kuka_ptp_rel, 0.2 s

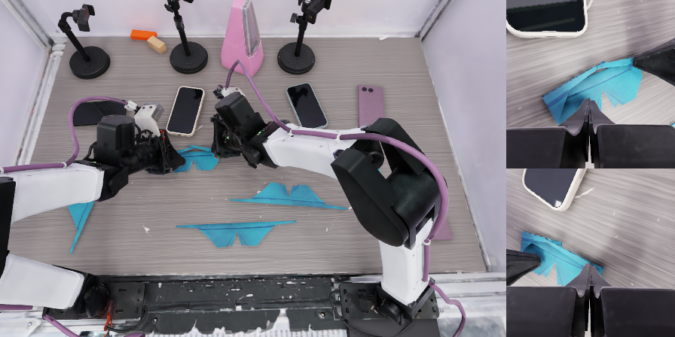R joints 43 122 75 1 -3 31, 355 75 25, 46 54 -71, 34 -84 -42, 0. L joints -13 94 32 19 20 -17, 324 161 22, 58 -48 -66, -23 -87 44, 0. Camera 15 -13 709, 38 -1 -92, 0 -100 1

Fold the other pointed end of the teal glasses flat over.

R: PTP_REL {A1 0.18, A2 0.64, A3 -1.03, A4 1.36, A5 0.23, A6 -0.05}
L: PTP_REL {A1 0.04, A2 0.11, A3 0.12, A4 -0.03, A5 0.03, A6 0.03}
